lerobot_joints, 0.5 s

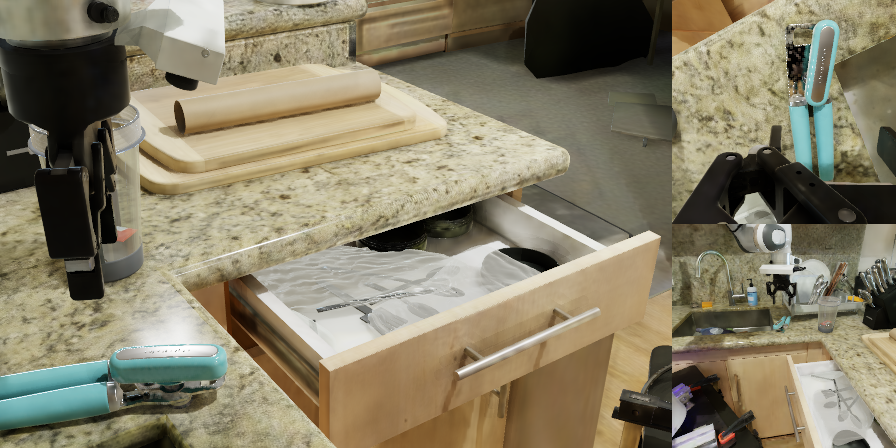R joints 32 14 -21 -116 7 129 -22, 578 122 294, 0 0 -100, -47 88 -1, 74. Camera 236 538 590, 32 -83 -46, -93 -36 0
{"j1.pos": 32.3, "j2.pos": 14.2, "j3.pos": -21.2, "j4.pos": -115.9, "j5.pos": 6.6, "j6.pos": 129.3, "j7.pos": -21.8, "grip.pos": 83}

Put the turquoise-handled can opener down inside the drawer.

{"j1.pos": 31.0, "j2.pos": 20.1, "j3.pos": -19.7, "j4.pos": -114.0, "j5.pos": 9.2, "j6.pos": 132.7, "j7.pos": -25.9, "grip.pos": 84}
